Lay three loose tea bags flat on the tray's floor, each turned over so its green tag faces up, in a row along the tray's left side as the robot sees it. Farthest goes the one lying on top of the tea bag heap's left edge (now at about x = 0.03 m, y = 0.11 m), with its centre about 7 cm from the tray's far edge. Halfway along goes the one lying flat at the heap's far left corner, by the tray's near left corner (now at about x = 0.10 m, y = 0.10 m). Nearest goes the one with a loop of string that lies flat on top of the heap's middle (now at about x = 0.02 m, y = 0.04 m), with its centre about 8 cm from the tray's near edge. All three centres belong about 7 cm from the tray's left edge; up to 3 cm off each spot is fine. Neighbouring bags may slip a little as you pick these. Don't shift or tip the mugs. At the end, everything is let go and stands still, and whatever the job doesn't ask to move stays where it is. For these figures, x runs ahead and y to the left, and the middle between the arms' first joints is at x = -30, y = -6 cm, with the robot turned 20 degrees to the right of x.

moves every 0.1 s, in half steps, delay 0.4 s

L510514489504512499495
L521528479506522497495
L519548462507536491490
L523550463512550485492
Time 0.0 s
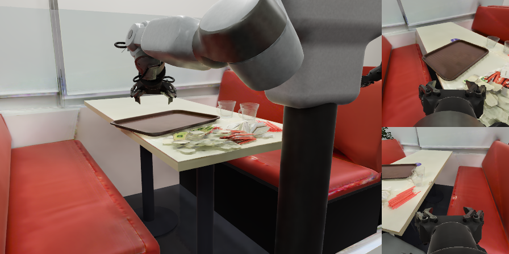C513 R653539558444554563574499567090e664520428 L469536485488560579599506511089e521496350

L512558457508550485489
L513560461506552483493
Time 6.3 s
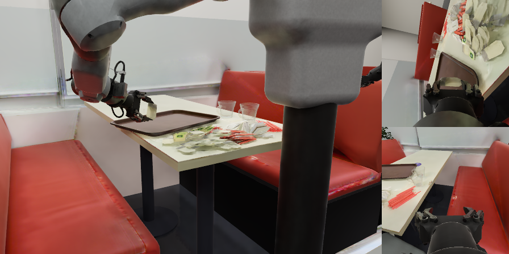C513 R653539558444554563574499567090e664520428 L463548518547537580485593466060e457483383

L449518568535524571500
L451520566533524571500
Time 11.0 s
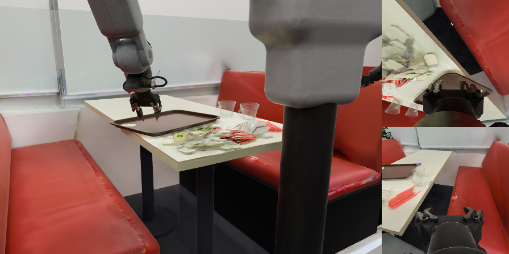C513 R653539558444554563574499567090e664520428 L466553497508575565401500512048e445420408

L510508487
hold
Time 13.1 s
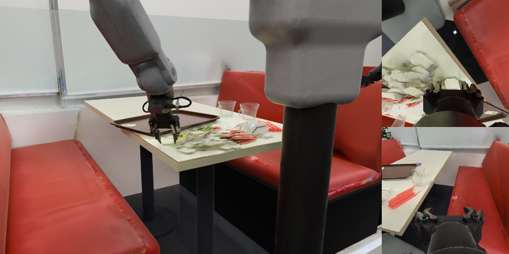C513 R653539558444554563574499567090e664520428 L479569489508579560401502510048e442441400

L498502498500500500487
L498502498500500500487
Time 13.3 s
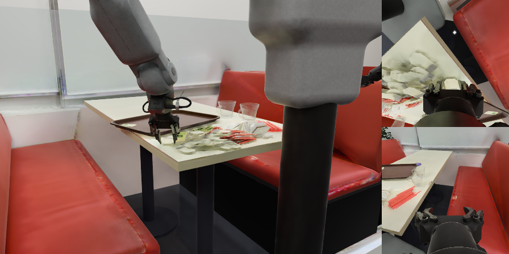C513 R653539558444554563574499567090e664520428 L479569489508580560401502510045e442442399

L498502498500500500494
L498502500500500500494
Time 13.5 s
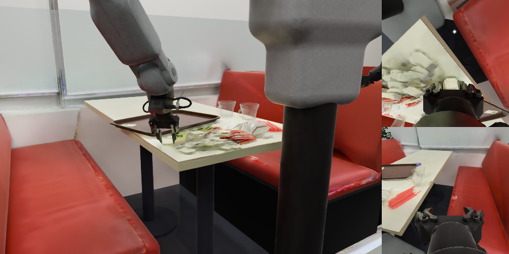C513 R653539558444554563574499567090e664520428 L479569489508579561401502510040e442442399

L497492496500500500494
L495482491500500500504
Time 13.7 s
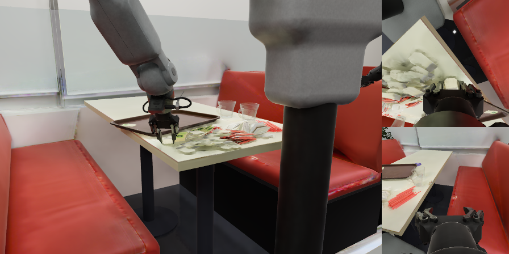C513 R653539558444554563574499567090e664520428 L479569489508579561401502510039e442442399

L496462487
L496444487
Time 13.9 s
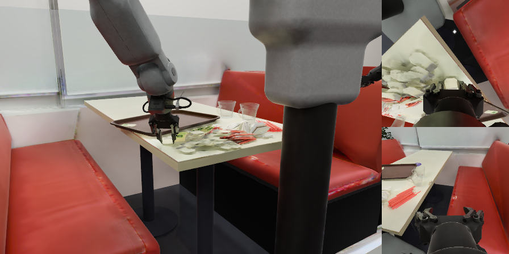C513 R653539558444554563574499567090e664520428 L479569489508579561401502510038e442442399

L501462494
L506488499
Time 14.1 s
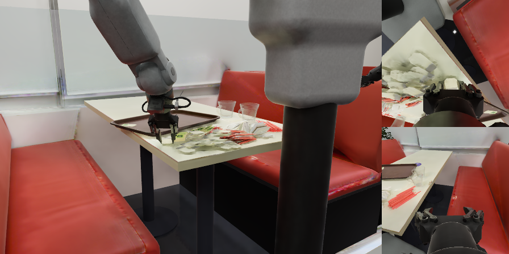C513 R653539558444554563574499567090e664520428 L479568488508579560401502510038e442439401

L506498501
L506496503
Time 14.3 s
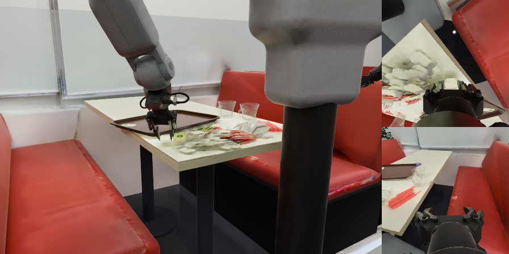C513 R653539558444554563574499567090e664520428 L477564487507579561401502510038e442432405

L506496503
L504498503
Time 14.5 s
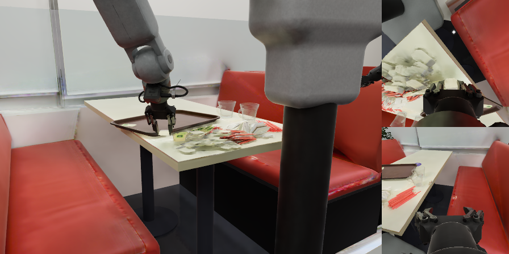C513 R653539558444554563574499567090e664520428 L477561486507579560401501510038e443426408

hold
hold
L494484511501496496500
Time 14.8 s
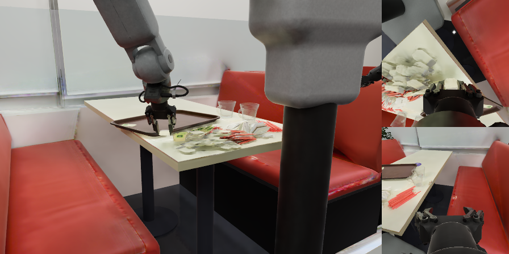C513 R653539558444554563574499567090e664520428 L477561486508579560401502510038e443426408

L489472521503492492500
L483462536509474475500
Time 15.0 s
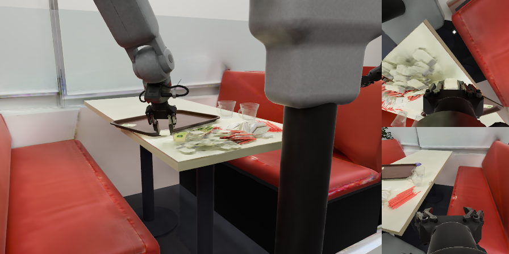C513 R653539558444554563574499567090e664520428 L478561486508579560401502510038e443426408

L481460540512456457500
L468466544513450451500
L468474546513450445500
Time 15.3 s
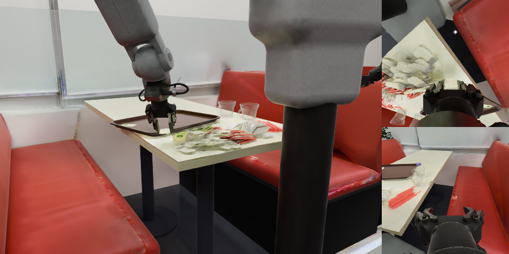C513 R653539558444554563574499567090e664520428 L477559488508579561400504508038e444425408

L466480546514450441500
L463482548512452439500
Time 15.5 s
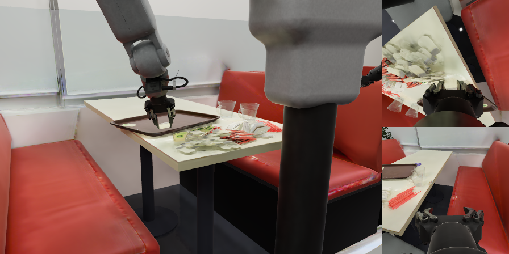C513 R653539558444554563574499567090e664520428 L477555492511575565402518496038e444423407

L465488548508456437500
L465490548506458436500
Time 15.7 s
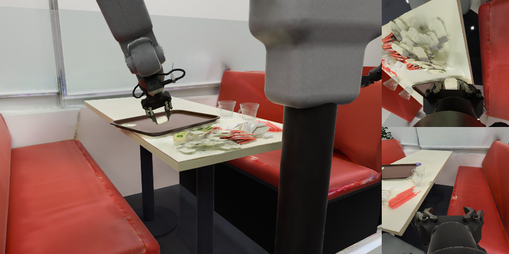C513 R653539558444554563574499567090e664520428 L474551496513570570410538479038e445423404

L463494548505460434500
L463494550505462432500
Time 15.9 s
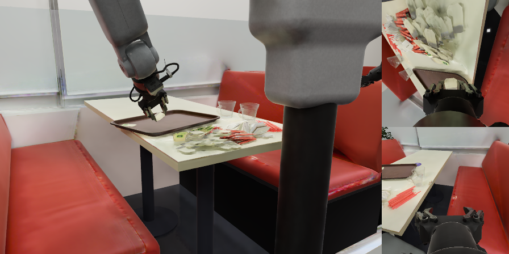C513 R653539558444554563574499567090e664520428 L472549501515563576426558466038e445426401

L461494551503466430500
L463496552501470430500
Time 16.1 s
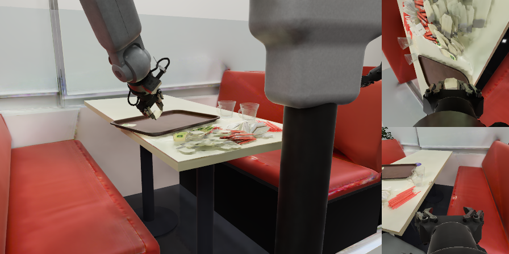C513 R653539558444554563574499567090e664520428 L470548506517557580450575457038e444431398

L459500551499472429500
L461502549499474429500
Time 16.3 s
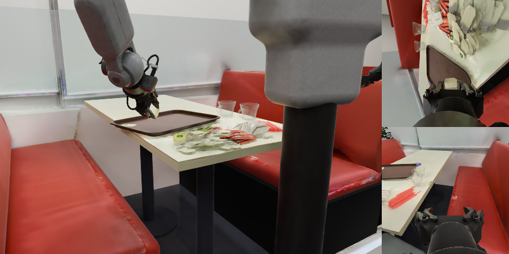C513 R653539558444554563574499567090e664520428 L467547511520551583478585453038e444437396

L459504549496476427500
L461504549494480425500
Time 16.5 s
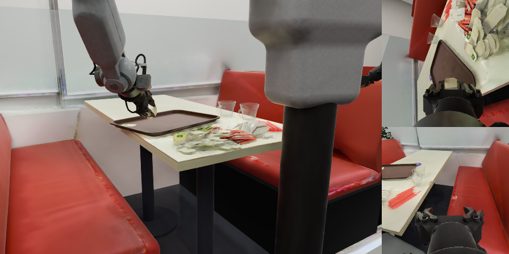C513 R653539558444554563574499567090e664520428 L465547516523545586508588452038e444445394

L459504549494482427500
L459510547492484426500e530618518
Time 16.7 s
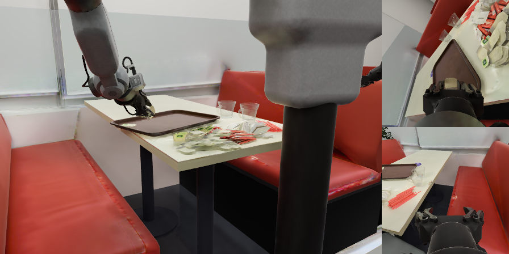C513 R653539558444554563574499567090e664520428 L463547521526539588536581454038e444454393

L459516549490488426500e538624535
L455520552489490428500
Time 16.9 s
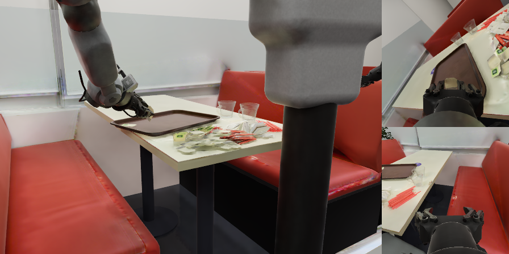C513 R653539558444554563574499567090e664520428 L460547526530533589562565455038e446464393

L453530550494492455500
L456540545497494479500
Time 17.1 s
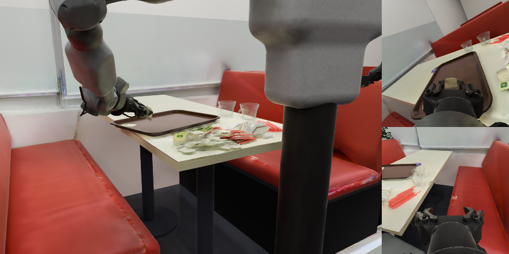C513 R653539558444554563574499567090e664520428 L458548531534527590580543457038e448476395

L470540528497496494500
L480532517
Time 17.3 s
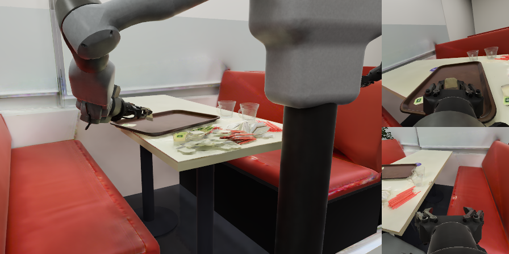C513 R653539558444554563574499567090e664520428 L456550536538520590589517458038e452488399

L488524502498500502500
L493520495494500501500
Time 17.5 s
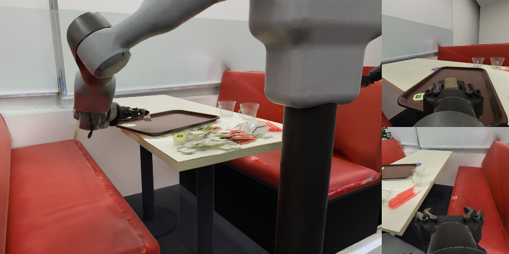C513 R653539558444554563574499567090e664520428 L452553541539516591592504460038e454496405

L490520487487500504500
L490520481483500508500
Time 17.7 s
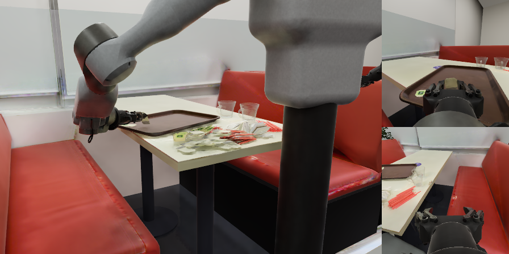C513 R653539558444554563574499567090e664520428 L450556544538516591592502461038e456500409

L489528476480500512500
L493534475479500509500
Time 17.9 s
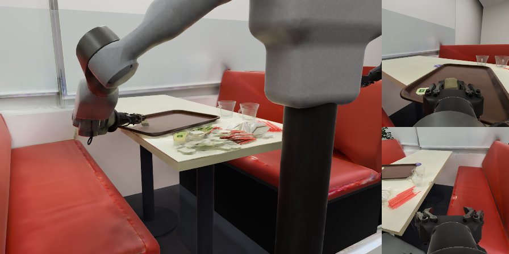C513 R653539558444554563574499567090e664520428 L449558544538517591592501461038e456501411

L497532477481500508500
L500530482485502506500
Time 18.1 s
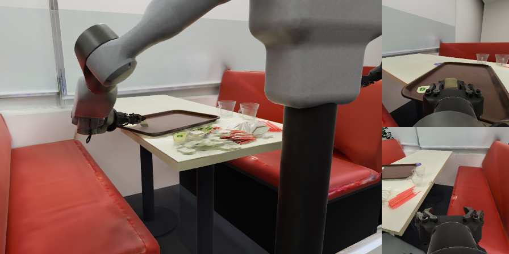C513 R653539558444554563574499567090e664520428 L448558543538521590592501461039e455499410

L504524486492502503500e505504495
L505518491e506508497
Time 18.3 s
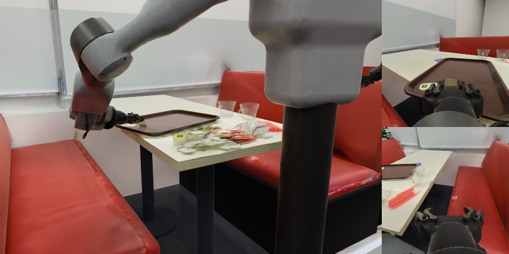C513 R653539558444554563574499567090e664520428 L447560542537528589592503461039e454496409

L505512493
L503508494
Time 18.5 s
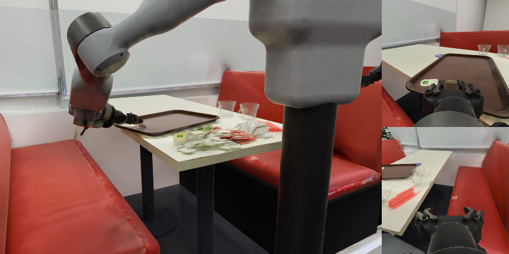C513 R653539558444554563574499567090e664520428 L446561541536534587592503461039e453494408

L501508494
L501508494
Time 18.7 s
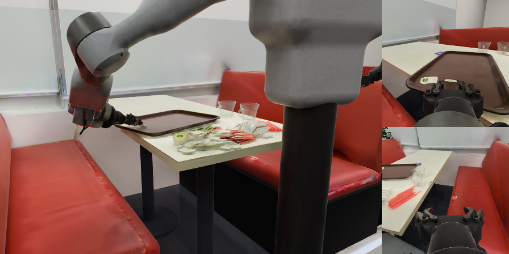C513 R653539558444554563574499567090e664520428 L446563540536536586592503461039e453495407

L503506496
L500504498
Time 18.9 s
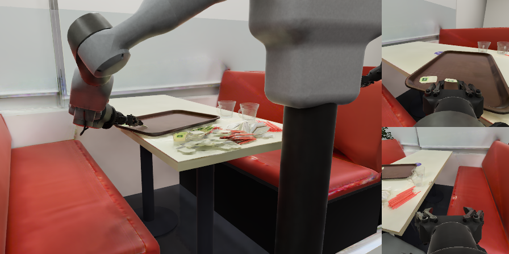C513 R653539558444554563574499567090e664520428 L446563540536536586592503461039e453495407

hold
hold
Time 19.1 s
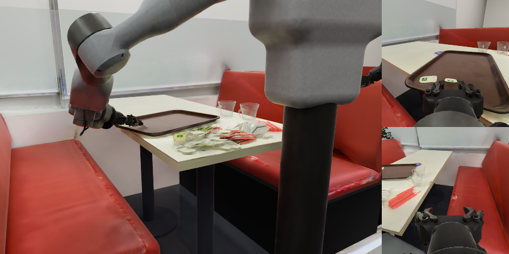C513 R653539558444554563574499567090e664520428 L446563540536536586592503461039e453495407

hold
hold
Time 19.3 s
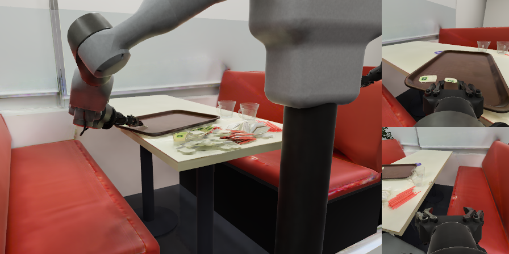C513 R653539558444554563574499567090e664520428 L446564539536536586592502461039e453495407

L500500500500500500514
L500500500500500500513
L500498502500500500510
hold
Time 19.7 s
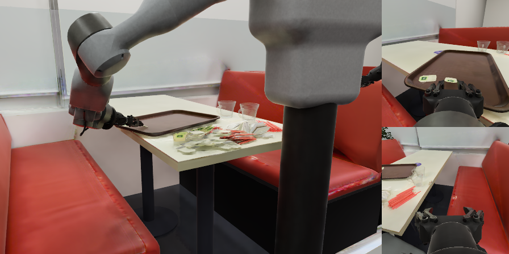C513 R653539558444554563574499567090e664520428 L446564539536536586592502460039e453495407

hold
hold
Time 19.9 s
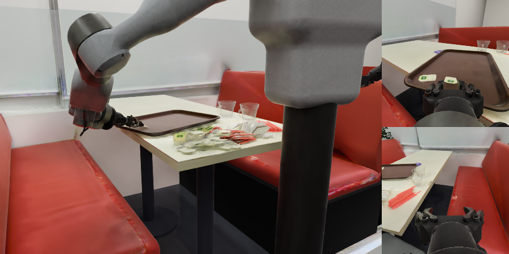C513 R653539558444554563574499567090e664520428 L447564539536537586592502460045e453495407

hold
L502478488
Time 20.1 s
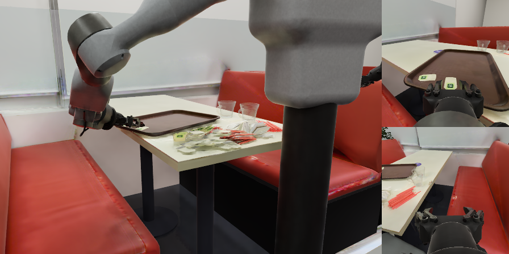C513 R653539558444554563574499567090e664520428 L447565539536537586592502460050e453495407

L505458476
L529440451500490500500
L555432433498480500500
L596444412494474499500
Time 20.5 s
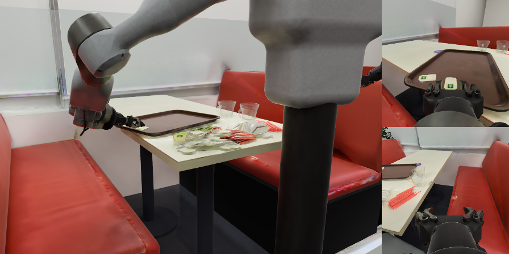C513 R653539558444554563574499567090e664520428 L447564539536537586592502460051e453494406

L615452408494466497500
L638468401493466493500e467312552
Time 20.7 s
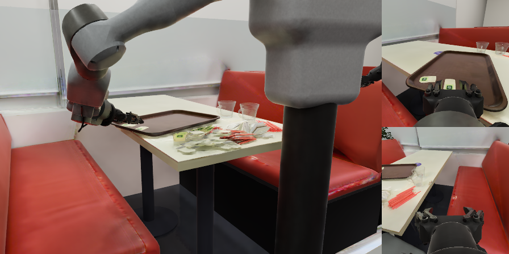C513 R653539558444554563574499567090e664520428 L446559535533537587593502463051e451488401

L641480398491464493500
L639490397491464491500
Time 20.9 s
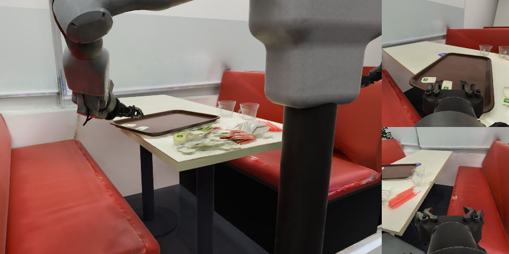C513 R653539558444554563574499567090e664520428 L449552528523538590597503474051e448473393

L630490402493462491500
L626496406493458489500
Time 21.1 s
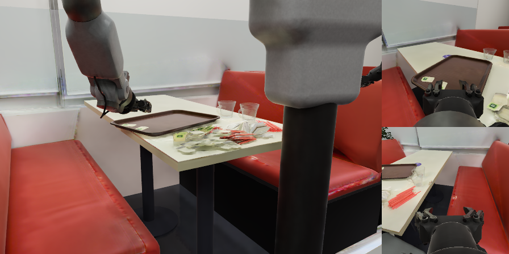C513 R653539558444554563574499567090e664520428 L457547519508538592599504490051e444452394

L623500407495456489500
L612514414497464490500
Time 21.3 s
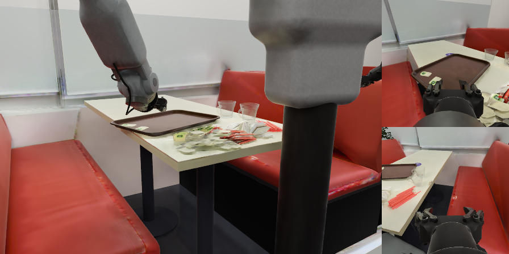C513 R653539558444554563574499567090e664520428 L469545509495540591600504504051e443442399

L600526418497474492500
L569532437497486496500
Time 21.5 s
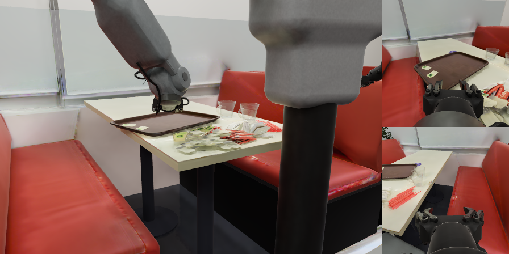C513 R653539558444554563574499567090e664520428 L481545499482542589598503519051e444448395

L549536452497496496500
L519522476e528514473
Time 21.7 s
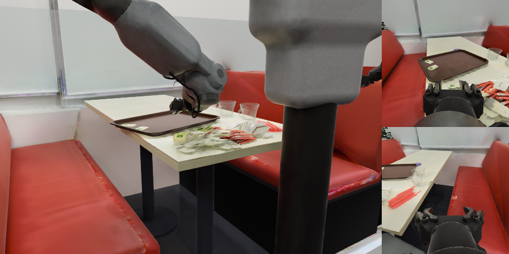C513 R653539558444554563574499567090e664520428 L493545490470543585594501533051e449463385

L506510489e516504484
hold
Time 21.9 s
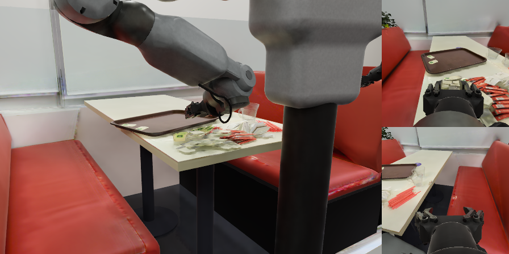C513 R653539558444554563574499567090e664520428 L502547483464544582591499540051e458475376

hold
hold
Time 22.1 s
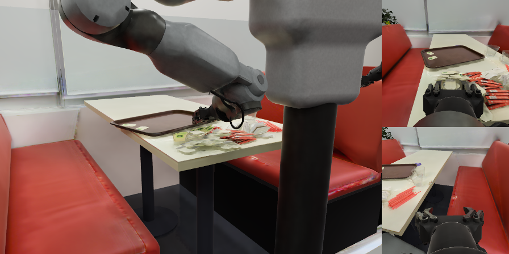C513 R653539558444554563574499567090e664520428 L506550479464545582591498541051e462478372

hold
L494512511498500500500
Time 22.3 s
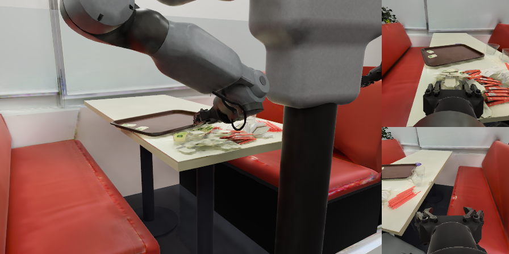C513 R653539558444554563574499567090e664520428 L506551478464546581591498541051e463478371

L491522523496502499500
L486528532496504499500
L483530536496504499500
L484526532
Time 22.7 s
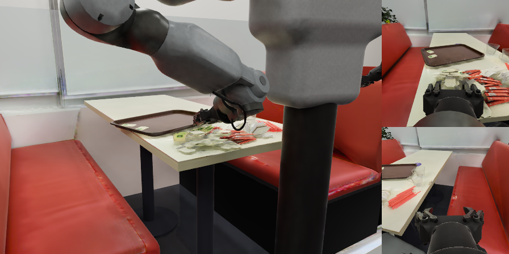C513 R653539558444554563574499567090e664520428 L506551479464546581591498541051e463479371

L486520526
L492516517
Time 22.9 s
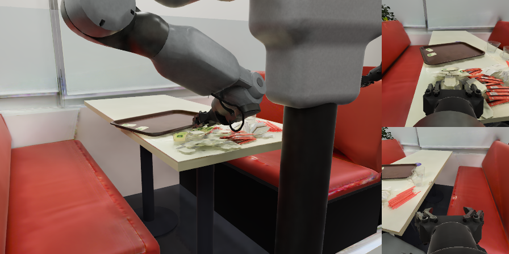C513 R653539558444554563574499567090e664520428 L506554481466548581592498540051e463480372

L494510511
L497506506500500500494
